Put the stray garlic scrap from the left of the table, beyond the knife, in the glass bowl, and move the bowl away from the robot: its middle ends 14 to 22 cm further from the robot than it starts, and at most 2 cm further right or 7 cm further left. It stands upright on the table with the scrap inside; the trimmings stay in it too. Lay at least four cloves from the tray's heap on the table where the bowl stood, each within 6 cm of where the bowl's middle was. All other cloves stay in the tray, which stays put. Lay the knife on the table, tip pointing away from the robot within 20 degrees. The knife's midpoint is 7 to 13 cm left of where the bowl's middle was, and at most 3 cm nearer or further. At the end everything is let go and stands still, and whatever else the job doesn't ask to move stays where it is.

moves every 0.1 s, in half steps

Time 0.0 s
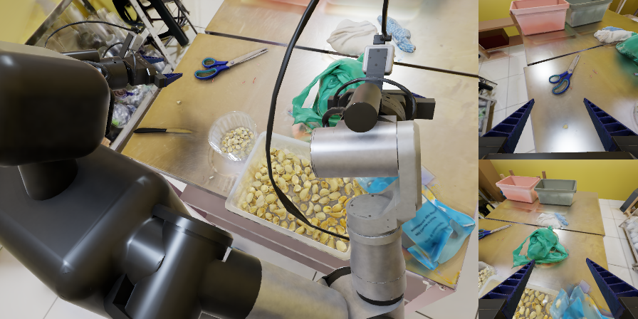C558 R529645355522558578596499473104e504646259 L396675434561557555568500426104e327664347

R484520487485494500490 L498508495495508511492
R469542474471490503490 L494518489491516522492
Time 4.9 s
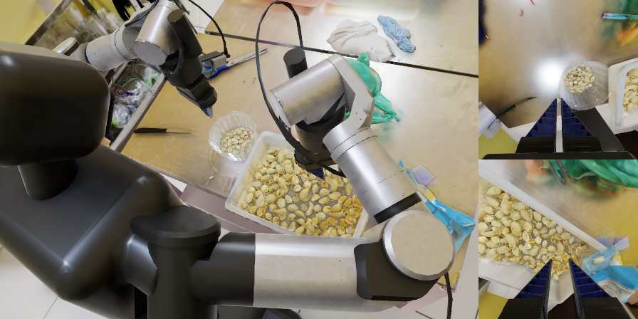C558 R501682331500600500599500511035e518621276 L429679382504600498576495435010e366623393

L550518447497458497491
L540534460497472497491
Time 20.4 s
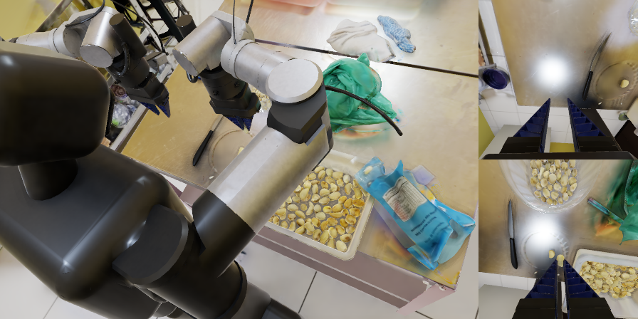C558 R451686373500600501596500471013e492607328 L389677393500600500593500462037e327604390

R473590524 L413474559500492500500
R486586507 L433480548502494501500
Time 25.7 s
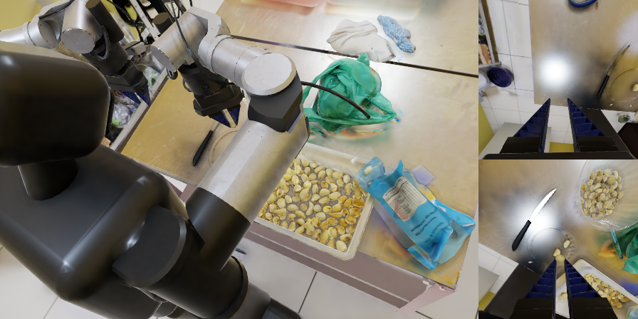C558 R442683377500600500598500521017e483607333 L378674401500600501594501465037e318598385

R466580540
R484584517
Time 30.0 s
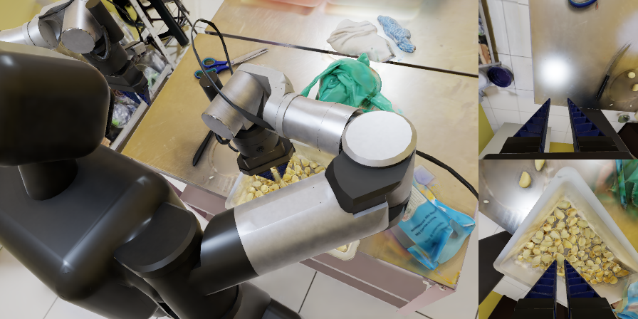C558 R469683336500600499596500530015e515603298 L378674401500600501594501465037e318598385

R488460513
R496488509
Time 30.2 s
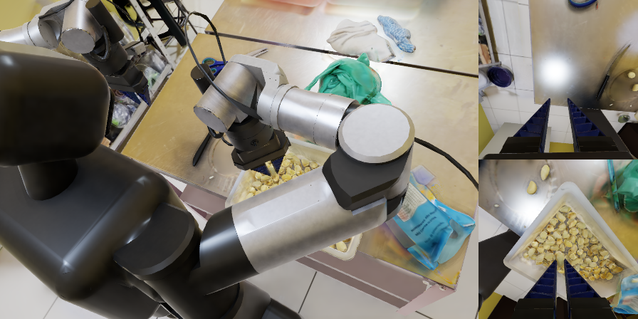C558 R468680337500600500595500530015e515601300 L378674401500600501594501465037e318598385

hold
hold
R479498520
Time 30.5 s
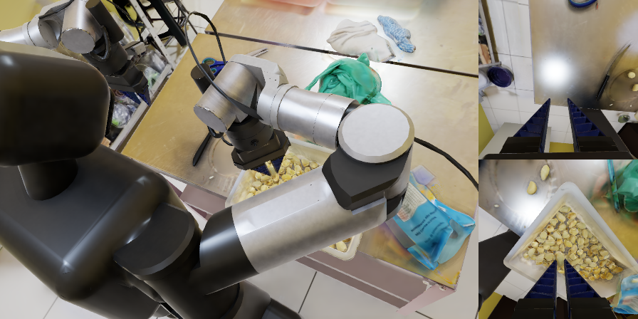C558 R467680338500600500595500530015e514601301 L378674401500600501594501465037e318598385

R460496540
R435494564
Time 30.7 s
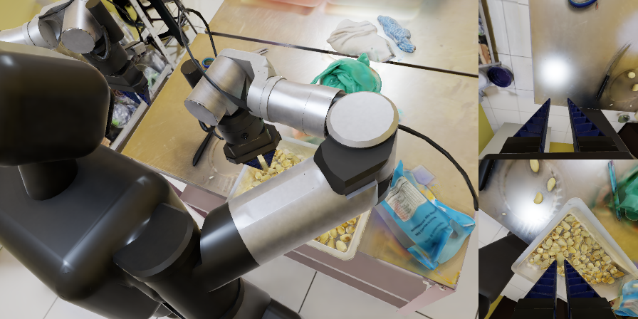C558 R462679343500600501595500530015e510602308 L378674401500600501594501465037e318598385

R422494580
R415494586
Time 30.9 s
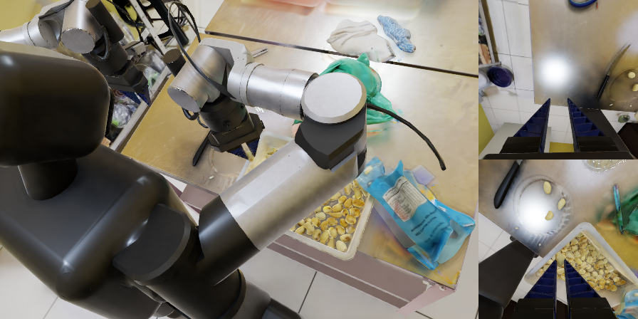C558 R453679352500600501595500531015e503603318 L378674401500600501594501465037e318598385

R418494585
R419508581
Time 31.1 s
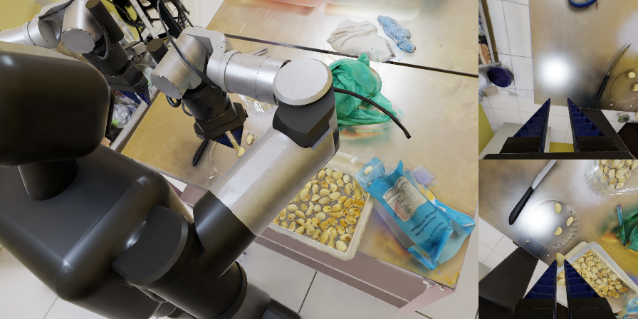C558 R444679360500600501595500531015e493604326 L378674401500600501594501465037e318598385

R423524577
R445556555
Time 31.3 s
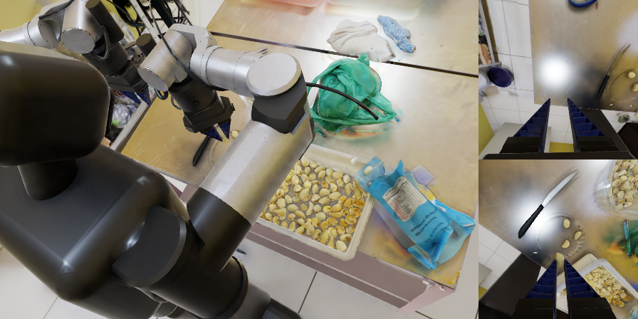C558 R436683368500600501595500531015e485606332 L378674401500600501594501465037e318598385

R465580538
R483584515
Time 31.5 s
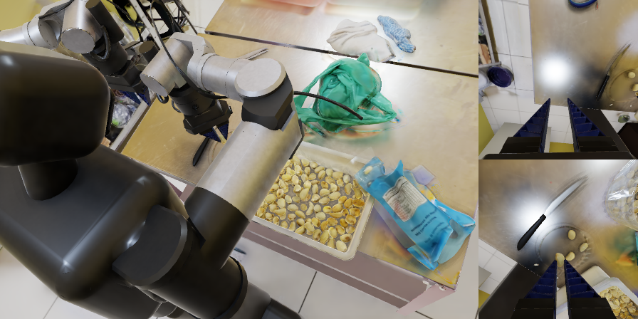C558 R433691371500600501595500530015e480611334 L378674401500600501594501465037e318598385

R491574505
R497554501
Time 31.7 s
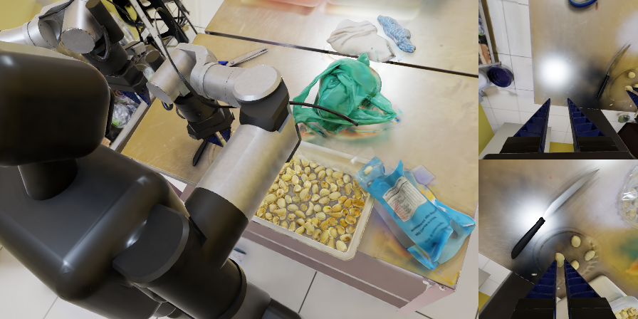C558 R432698372500600501595500530015e478614334 L378674401500600501594501465037e318598385

R499536497
R500516500497500501514
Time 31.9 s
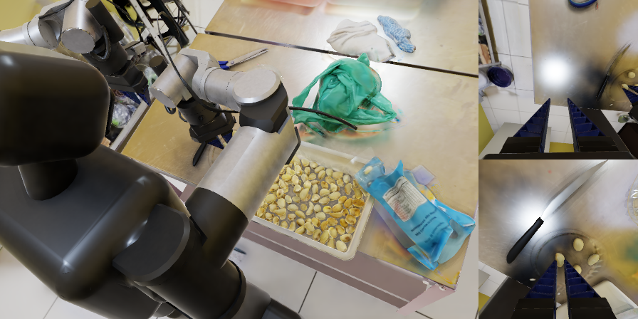C558 R432701371500600500595500530016e478616334 L378674401500600501594501465037e318598385

R500506500497500501514
R500500500500500500511
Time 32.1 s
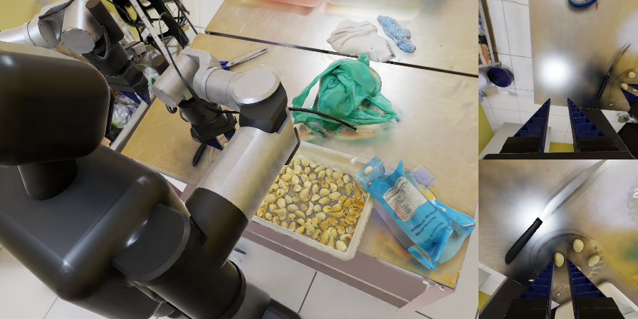C558 R432701372500600500595500530028e478616334 L378674401500600501594501465037e318598385

hold
hold
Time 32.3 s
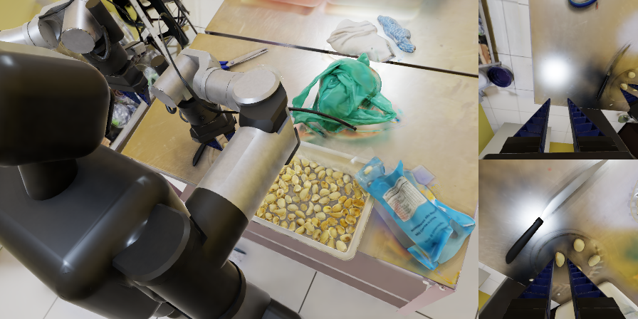C558 R432701371500600500595500530028e478616334 L378674401500600501594501465037e318598385

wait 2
R500472500
R500444500
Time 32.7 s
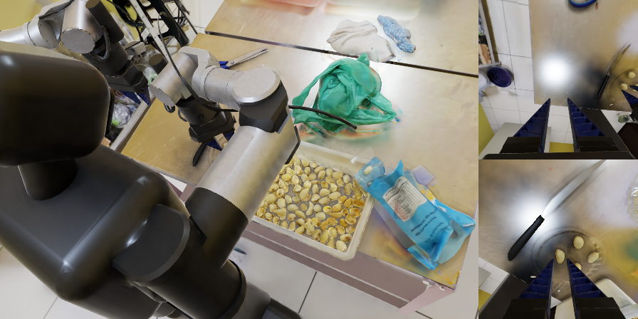C558 R432698371500600499595500530028e478614334 L378674401500600501594501465037e318598385

R503406503
R504386500
